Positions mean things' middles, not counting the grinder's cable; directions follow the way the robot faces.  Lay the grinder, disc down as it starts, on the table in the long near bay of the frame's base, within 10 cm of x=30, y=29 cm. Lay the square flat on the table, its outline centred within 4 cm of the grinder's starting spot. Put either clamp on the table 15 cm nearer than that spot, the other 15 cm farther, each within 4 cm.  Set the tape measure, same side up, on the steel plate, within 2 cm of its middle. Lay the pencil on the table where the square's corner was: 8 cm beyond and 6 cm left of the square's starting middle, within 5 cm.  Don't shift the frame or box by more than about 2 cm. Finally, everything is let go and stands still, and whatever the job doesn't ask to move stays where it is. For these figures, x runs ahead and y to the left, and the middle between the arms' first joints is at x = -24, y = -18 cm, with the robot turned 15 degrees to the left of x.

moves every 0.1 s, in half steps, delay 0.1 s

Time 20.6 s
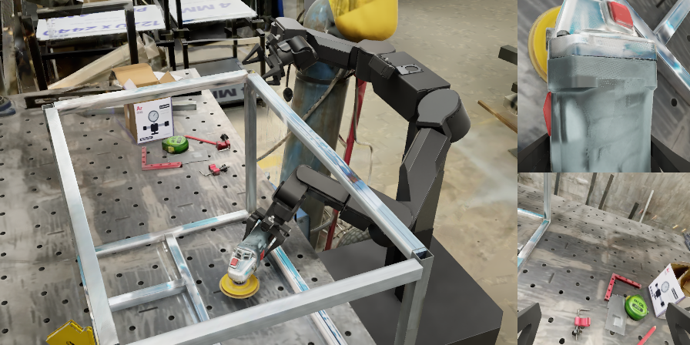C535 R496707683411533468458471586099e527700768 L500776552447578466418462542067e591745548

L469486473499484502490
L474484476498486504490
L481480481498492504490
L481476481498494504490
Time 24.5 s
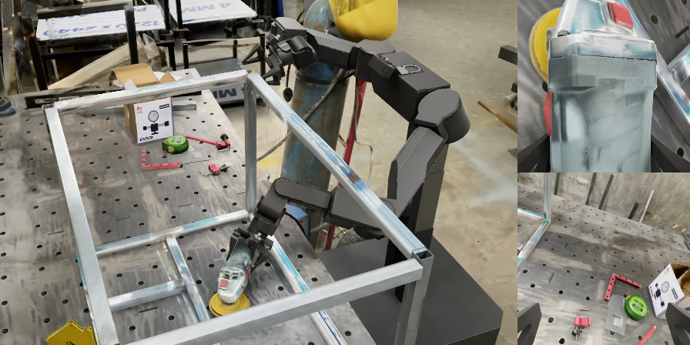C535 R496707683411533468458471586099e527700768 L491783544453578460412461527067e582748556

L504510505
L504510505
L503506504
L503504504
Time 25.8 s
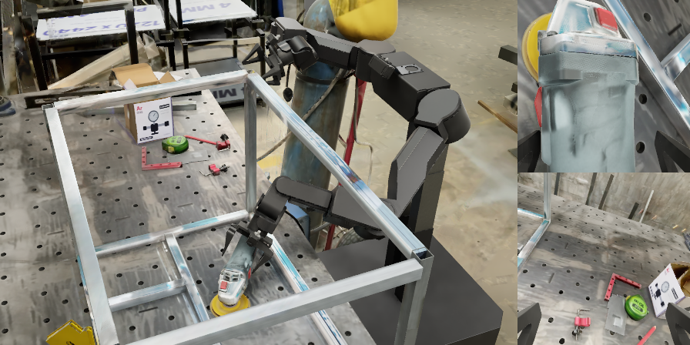C535 R496707683411533468458471586099e527700768 L490782546450577460413459529089e583748556

L505512494
L508494497
L512476504501504498500
L512434515499512502500
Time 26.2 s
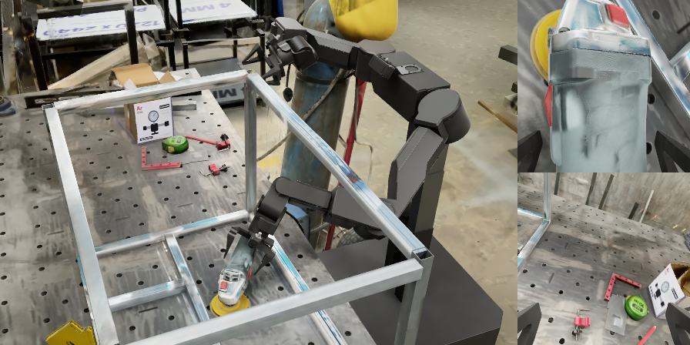C535 R496707683411533468458471586099e527700768 L492783546453579461412462528089e583746554

L519402516498516504500
L526386515496524507500
L537396519495530506500
L551420515494534504500
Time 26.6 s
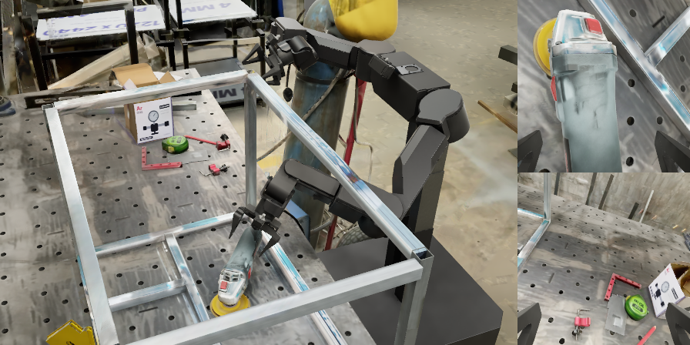C535 R496707683411533468458471586099e527700768 L497765549448579469417461539089e588736547

L555438515496538503500
L558444514496538503500
L559446512495536502500
L555448515496536503500
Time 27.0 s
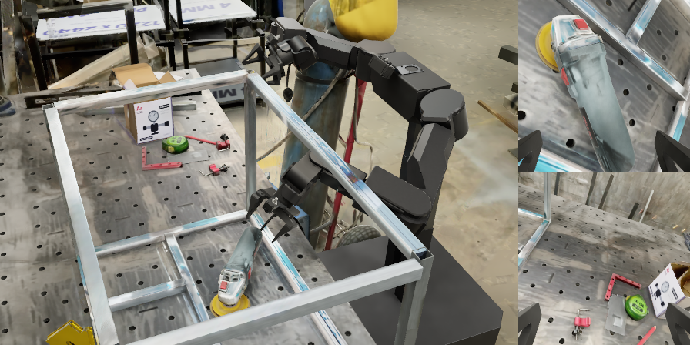C535 R496707683411533468458471586099e527700768 L507754551441579483430460560089e602724538

L557452516497534501500
L547466509497524501500
L534474508497518501500
L519490512498510499500
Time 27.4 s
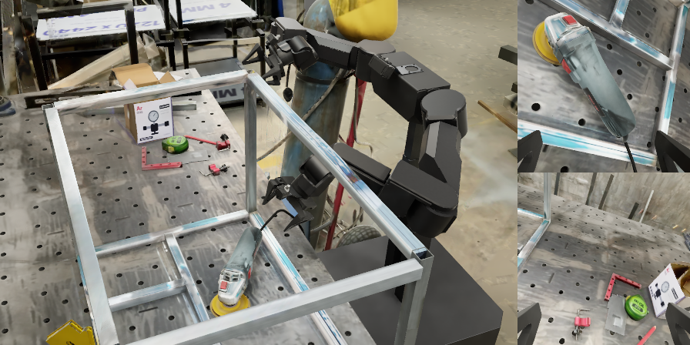C535 R496707683411533468458471586099e527700768 L515746553438578493443460572089e612717533

L510494507
L505498507
L506498505
L506498505
L506498505
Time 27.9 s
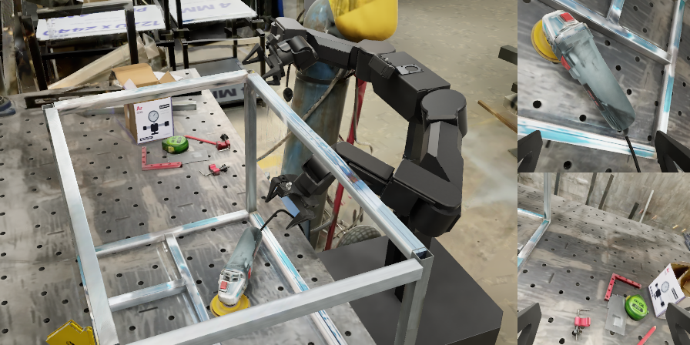C535 R496707683411533468458471586099e527700768 L516746554438578493443461573089e613716533

L504498502
hold
hold
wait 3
R487514500499502497460
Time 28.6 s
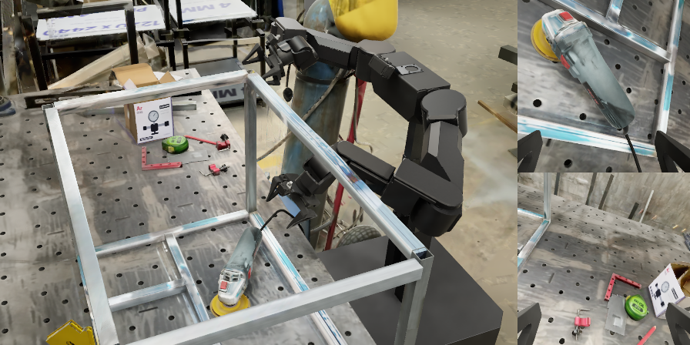C535 R496707683411533468458471586099e527700768 L517746554438578494444461573089e614716533

R470530501498504495460
R454550501498506490460
R445558503497508487478
R443554507497510489494e496520495
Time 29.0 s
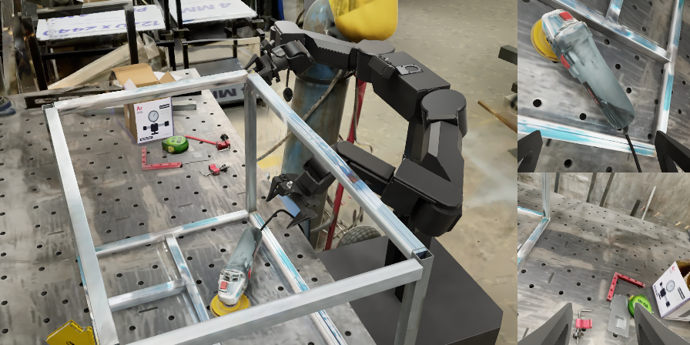C535 R489715682412536469459474587042e526704768 L517746554438578494444461573089e614716533

R443554507498510490500e494520495
R444556505501510489500
R444566505498510486500
R461536505498508495500
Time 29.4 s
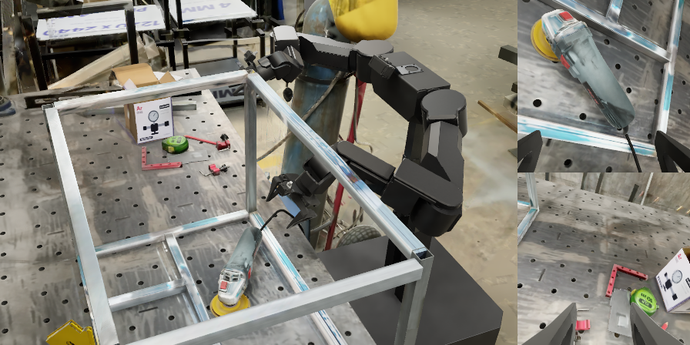C535 R478725683413541473462478590042e525709767 L517746554438578494444461573089e614716533

R462534500498506495500
R454544497497506492500
R444564500498508486500
R462540500497506492500
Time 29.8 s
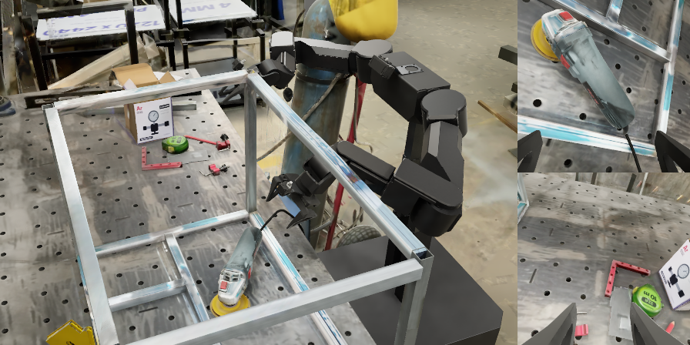C535 R471734683414545475464481591042e524714766 L517746554438578494444461573089e614716533

R460534504496508494500
R454542499497506492500
R444560500497510487500
R462540503497508492500
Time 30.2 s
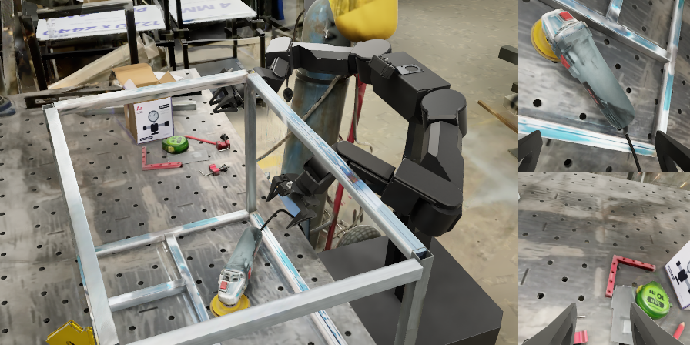C535 R462741683415549478467484593042e523718764 L517746554438578494444461573089e614716533

R462538503496506494500
R453544500497506492500
R442562504497510487500
R462540503497508492500
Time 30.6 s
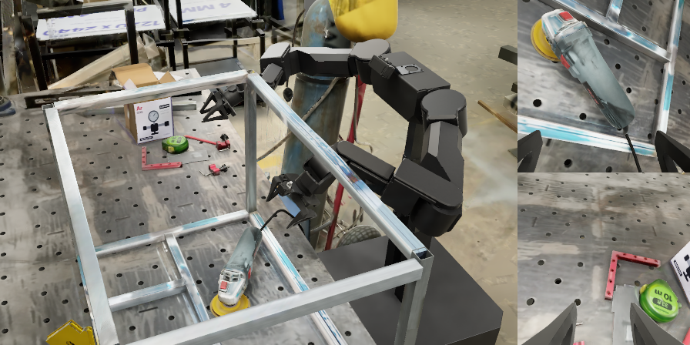C535 R454750683417552480469487594042e522722761 L517746554438578494444461573089e614716533

R462538508499508493500
R453544500497506492500
R443562502497510489500
R464544504497508492500
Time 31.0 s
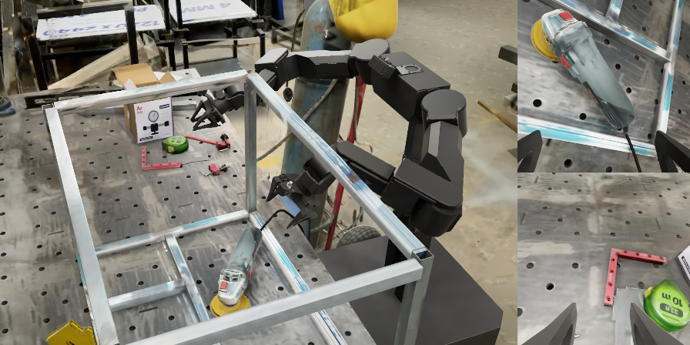C535 R447756683418555481471489595042e520726757 L517746554438578494444461573089e614716533

R462542508497508492500
R453544503496508491500
R444560505497510489500
R464546504499508493500
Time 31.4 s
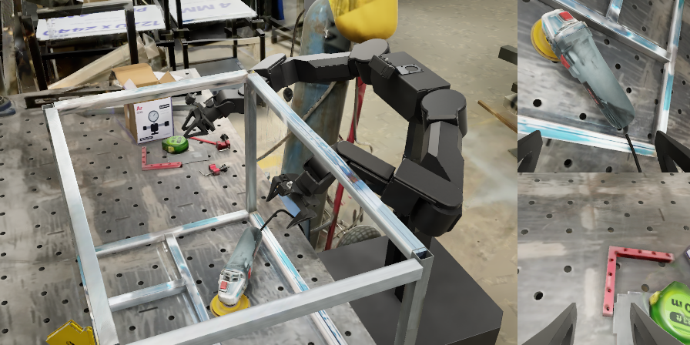C535 R438765682421559483474493596042e519729752 L517746554438578494444461573089e614716533

R463544510500510491500
R453548505497508492500
R445558503497510489500
R465542507497508492500
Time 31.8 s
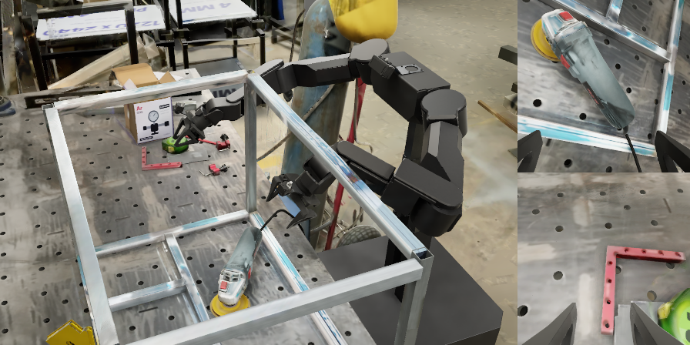C535 R430774682424563485477495597042e517732746 L517746554438578494444461573089e614716533

R467540512497508492500
R465540507497506492500
R461542509499510493500
R470534502496508494500
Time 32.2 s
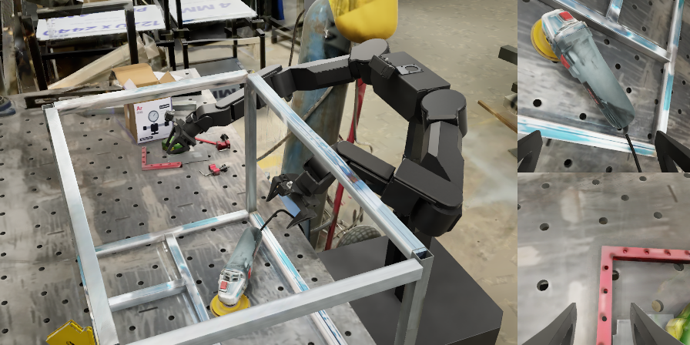C535 R424781683426566488480496598042e515734740 L517746554438578494444461573089e614716533

R473526504496506494500
R483516507499506497500
R486510506499506497500
R487506500
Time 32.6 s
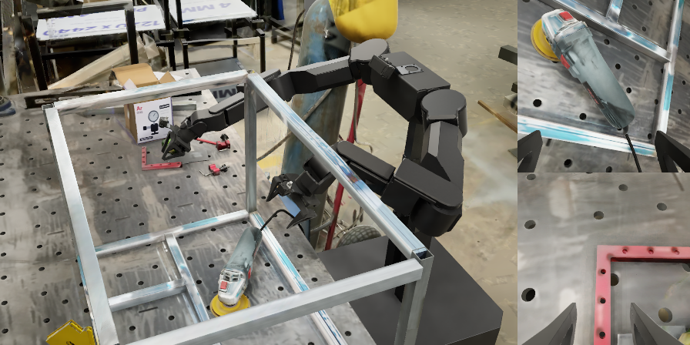C535 R421786684427568489483497598042e514735735 L517746554438578494444461573089e614716533

R486506497
R485504499496504498500
R485506499
R485504499
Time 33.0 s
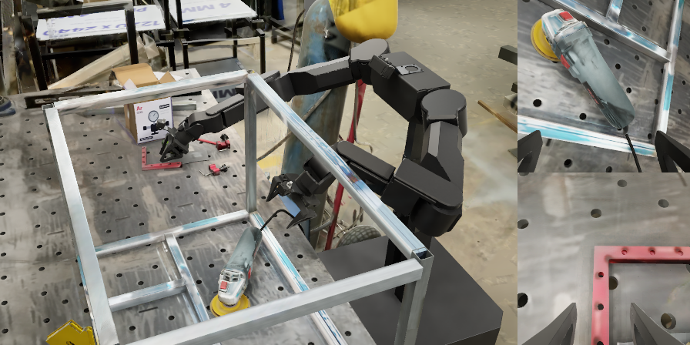C535 R419788684428569489484498599042e514736732 L517746554438578494444461573089e614716533

R487502498
R492498498
R495494497
R497494496
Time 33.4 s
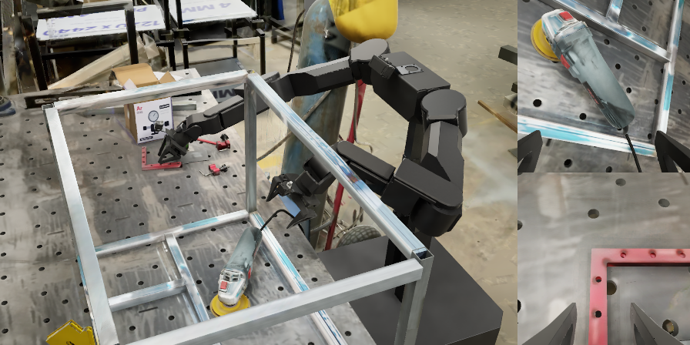C535 R418789684428569490484498599042e513736730 L517746554438578494444461573089e614716533

R497494496
R497494496
R497494496
R497496496
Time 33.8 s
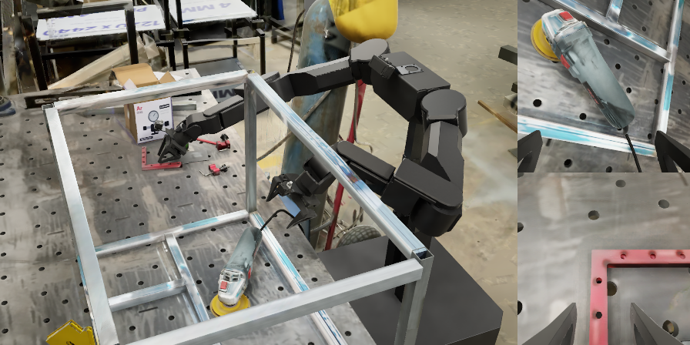C535 R417789684428569490484499599042e513735730 L517746554438578494444461573089e614716533

hold
hold
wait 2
R498514499
R494526499
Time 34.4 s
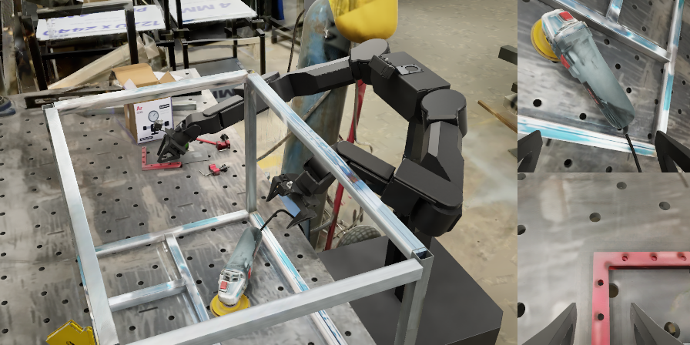C535 R417789684428569489484499599042e513735729 L517746554438578494444461573089e614716533

R496534498500500496500
R499524502
R496520507
R497520505
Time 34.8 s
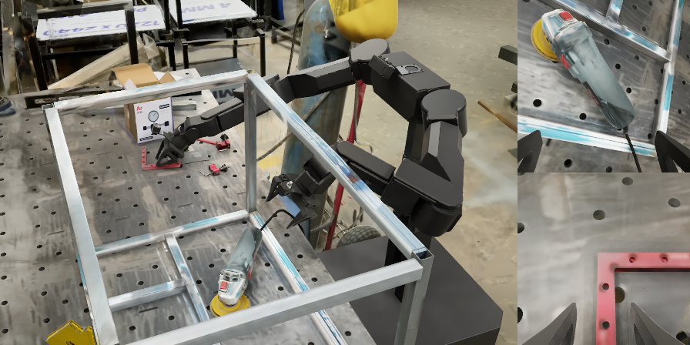C535 R415792683429569488484500599042e513736726 L517746554438578494444461573089e614716533

R499522502
R501522498
R499524502
R500526504
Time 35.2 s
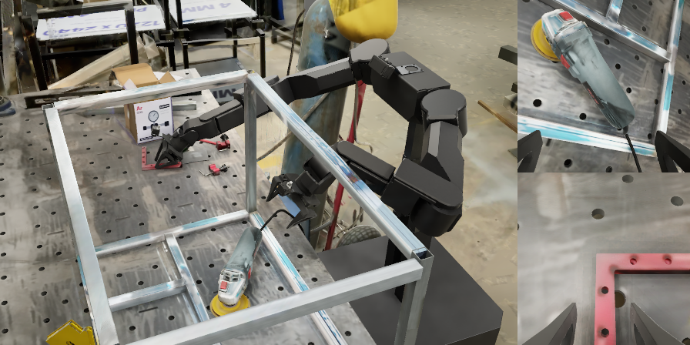C535 R414794682428569488483500599042e513736724 L517746554438578494444461573089e614716533

R502520505
R504514505
R505512503
R505512503
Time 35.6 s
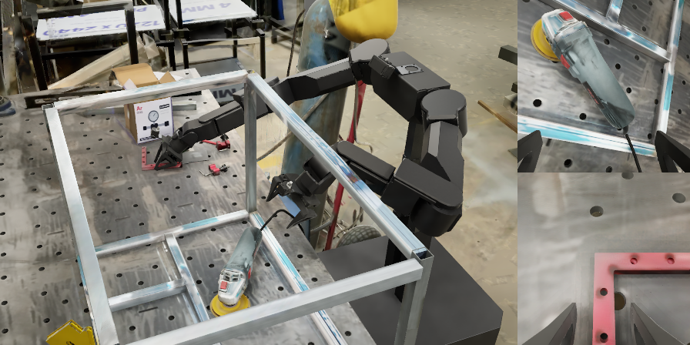C535 R414795683428569489484500599042e513737722 L517746554438578494444461573089e614716533

R505512503
R505512503
R504510502
R502504501
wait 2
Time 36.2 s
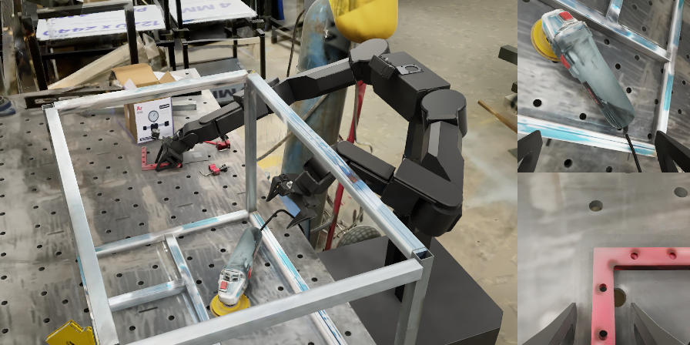C535 R415797683429569489484500599042e513737722 L517746554438578494444461573089e614716533

R500500500500498500460
R500500500500498500460
R501500503500500500473
R501500503500500500485
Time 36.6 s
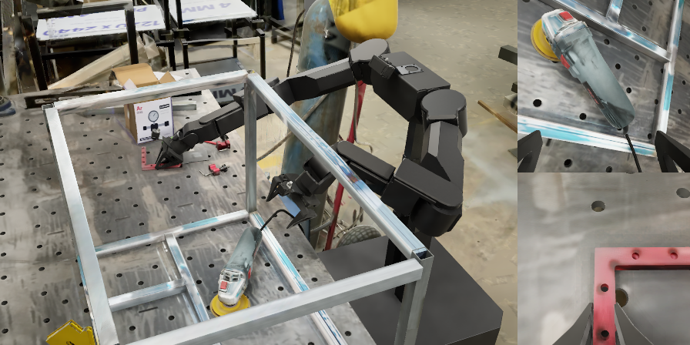C535 R415797682429569488483500599016e513737723 L517746554438578494444461573089e614716533

R500500500500500500485
R500502500500500500485
R500486500
R502474501
R500448496
R496426498
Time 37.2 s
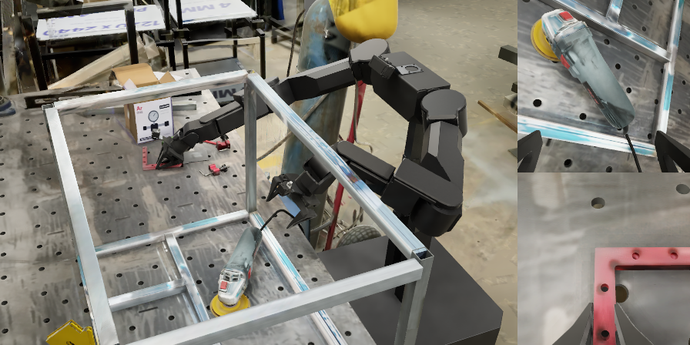C535 R416796682430571489484500599016e513737723 L517746554438578494444461573089e614716533

R488418496499496506490
R487422491500496509490
R492452489501498507490
R496474491
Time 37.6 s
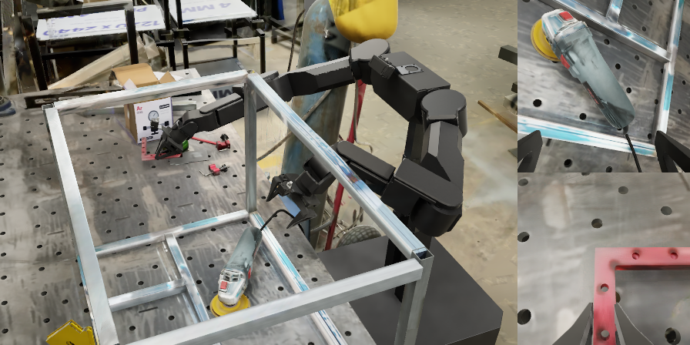C535 R415786683430571488484501599016e512733727 L517746554438578494444461573089e614716533

R496484498
R496484498
R496484498
R496486500
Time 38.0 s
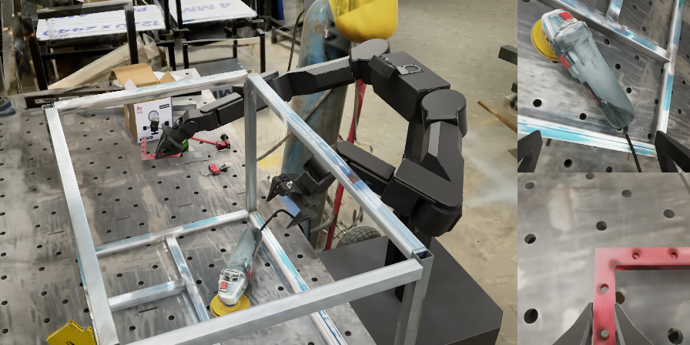C535 R416785682430570488484501599016e512733728 L517746554438578494444461573089e614716533

R495488502
R496490503
R497496501
hold
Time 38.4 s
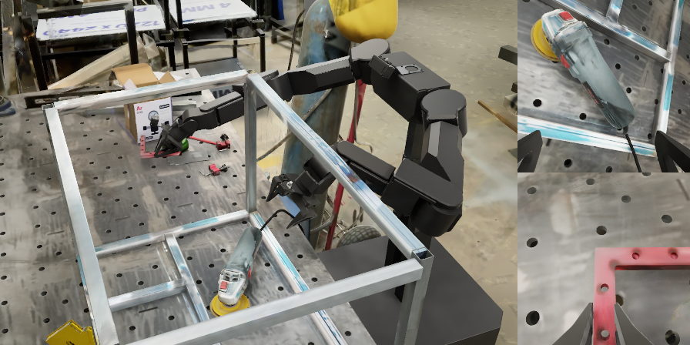C535 R415784682429569488484500599016e512732728 L517746554438578494444461573089e614716533

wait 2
R514500485
R529500470500498500490
R548502441498492499490
R559508434499492497490
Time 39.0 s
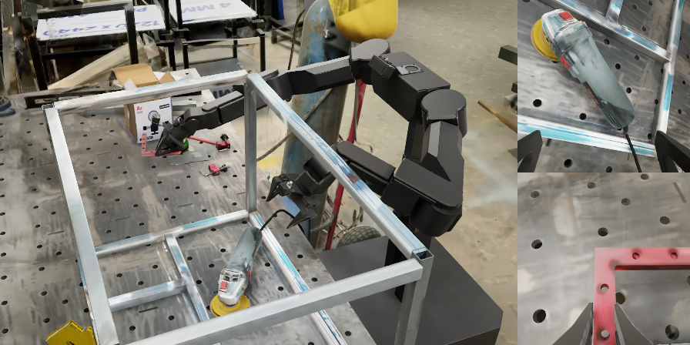C535 R418781678428569489485500599016e512733728 L517746554438578494444461573089e614716533

R563516434499492497490
R561514434498492499490
R562510433498492499490
R563510429499492497490
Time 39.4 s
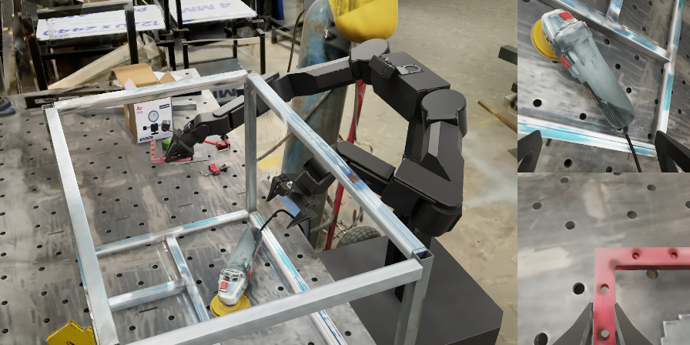C535 R428782669428569489484500599016e513735728 L517746554438578494444461573089e614716533

R545510447499492497490
R549510440498492499490
R554512442
R566514428499490497490
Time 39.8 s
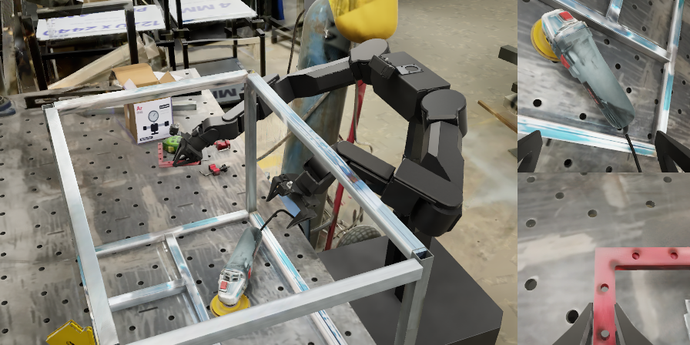C535 R434781663428569489484500599016e513737727 L517746554438578494444461573089e614716533

R552514439499490497490
R548510441498492499490
R552510448
R564510432499492497490
